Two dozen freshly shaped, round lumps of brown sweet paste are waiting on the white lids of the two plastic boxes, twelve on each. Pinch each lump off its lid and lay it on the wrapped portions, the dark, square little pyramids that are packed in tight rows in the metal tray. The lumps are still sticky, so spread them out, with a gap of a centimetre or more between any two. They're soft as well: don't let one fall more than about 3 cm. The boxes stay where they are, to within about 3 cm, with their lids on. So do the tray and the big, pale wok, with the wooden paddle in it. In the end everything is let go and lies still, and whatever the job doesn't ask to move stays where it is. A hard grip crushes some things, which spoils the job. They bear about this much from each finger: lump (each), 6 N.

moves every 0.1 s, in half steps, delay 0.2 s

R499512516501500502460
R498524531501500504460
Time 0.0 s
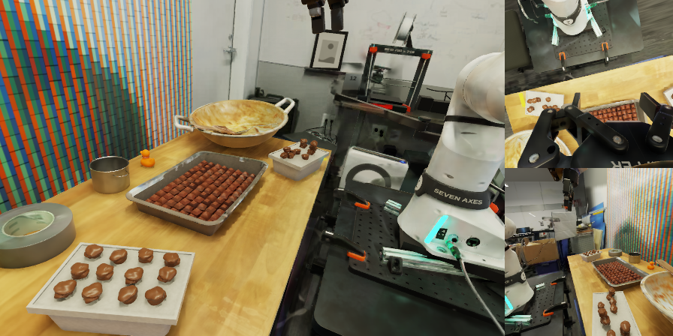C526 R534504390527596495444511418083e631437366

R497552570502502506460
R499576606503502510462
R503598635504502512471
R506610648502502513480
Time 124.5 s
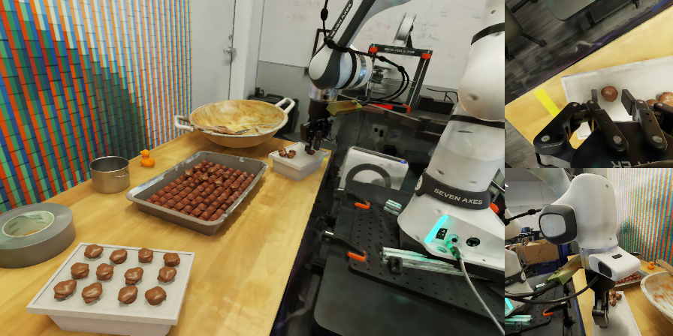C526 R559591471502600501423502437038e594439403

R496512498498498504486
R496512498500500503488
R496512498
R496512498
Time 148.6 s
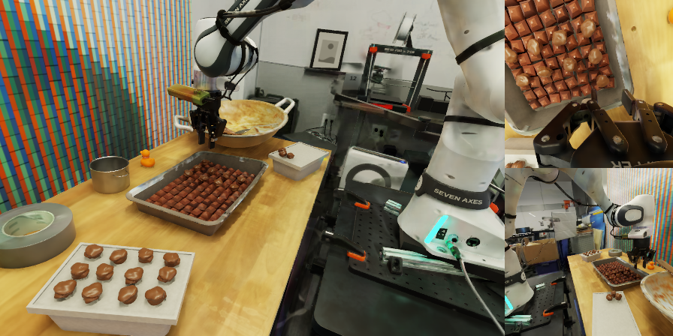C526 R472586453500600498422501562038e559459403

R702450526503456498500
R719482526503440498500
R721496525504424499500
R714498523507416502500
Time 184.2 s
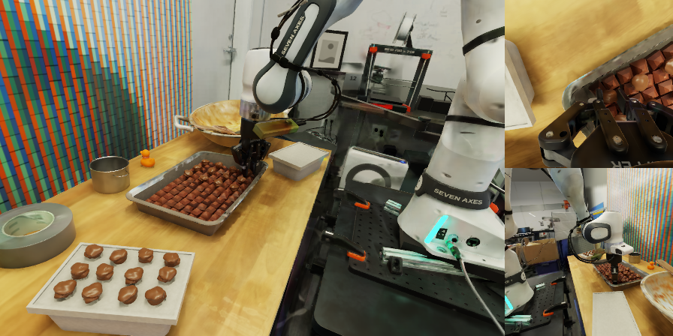C526 R506603438500600500424500436023e570449402

hold
hold
hold
hold
hold
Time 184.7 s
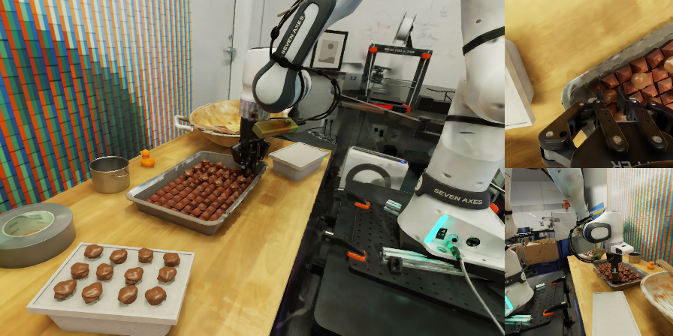C526 R505602438500600500423500436023e570449402

hold
hold
R502500499500500500511
R502500499500500500511
R502500499500500500510
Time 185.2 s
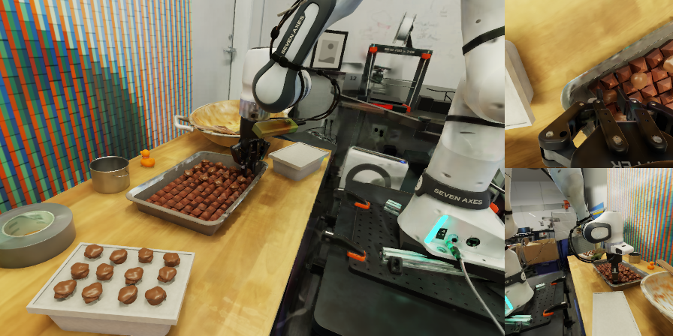C526 R505602438500600500423500436024e570449402

hold
hold
hold
hold
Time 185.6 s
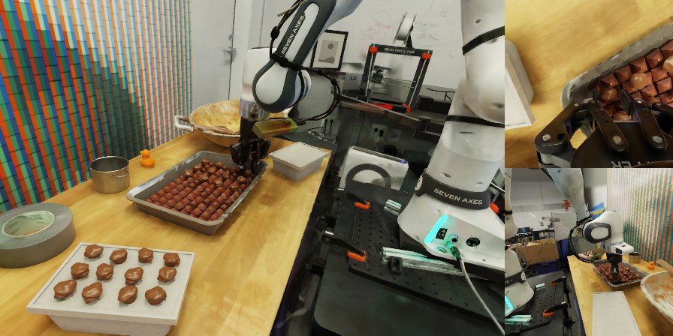C526 R505602438500600500423500436035e571449402

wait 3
R506482498
R509462496
R506414488500494500500
R504368482499488498500
R493334450499474498500
R484320425500462500500
R464350385500450500500
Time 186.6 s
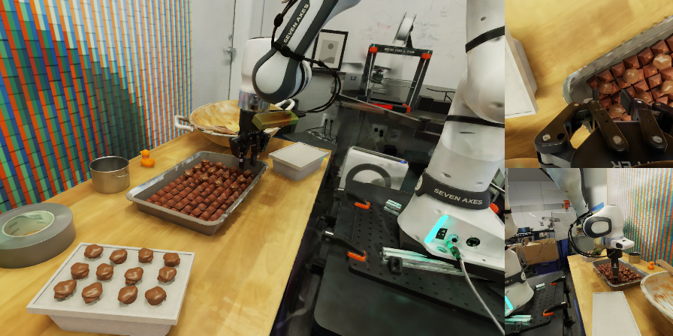C526 R504594437500600500425500434035e575446399

R451390357500444500500
R444430335500442500500
R439456328499442498500
R436466331499440498500
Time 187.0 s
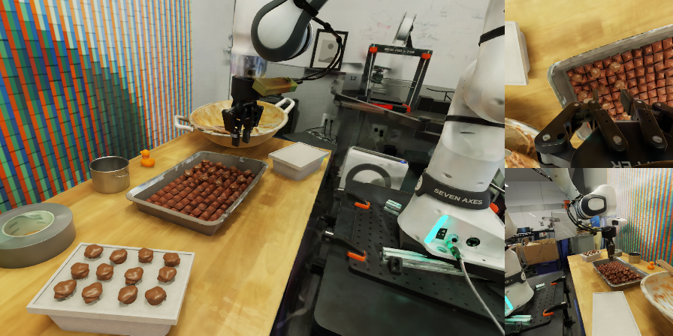C526 R497573422499600501441500419035e587438389

R431464334499440498500
R429464338499440498500
R424466337500442497500
R421470337499442496500
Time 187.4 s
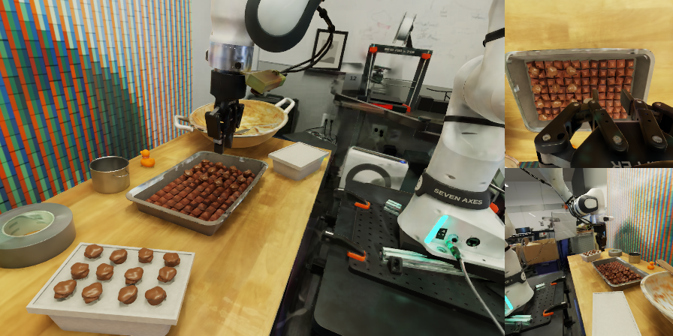C526 R487568395499600501466500406035e587438383

R418474334499440496500
R416476333498440497500
R414476335498440497500
R413476333496440495500
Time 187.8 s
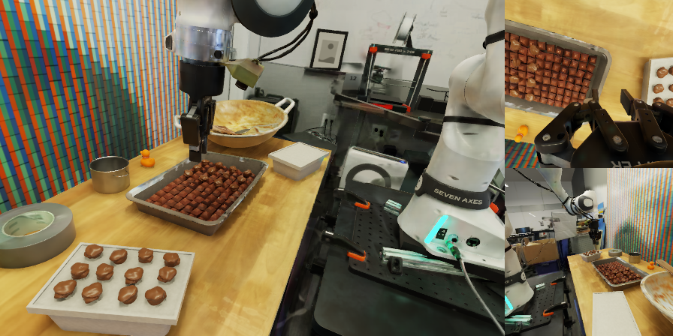C526 R477562370498600502493501400035e582440380

R412476331498440494500
R410476330498442494500
R409478328499442496500
R415482339499442496500
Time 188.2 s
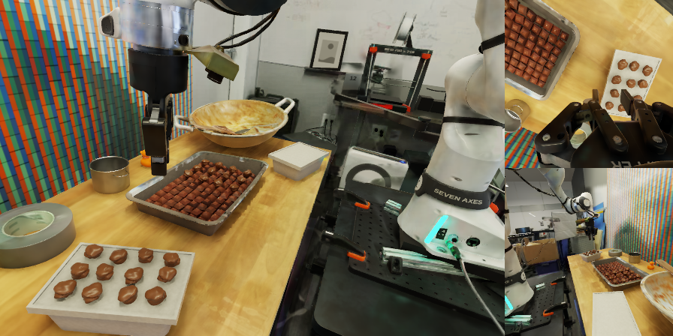C526 R466557345498600501522502402035e573444377

R420486350498444494500
R432490376498452494500
R439492395496462495500
R453496423498474497500
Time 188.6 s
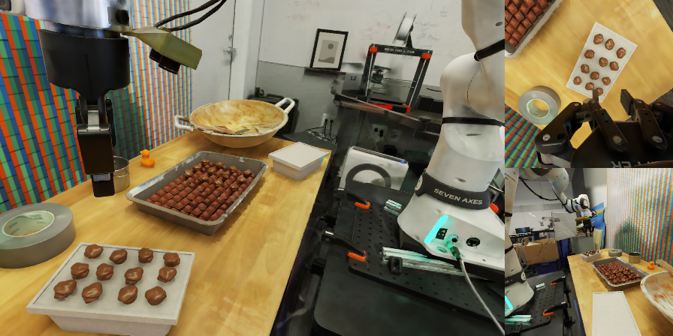C526 R456554322498600501547502412035e562452372

R464496442498482497500
R477498462499488496500
R486498475499490496500
R492498483500492497500
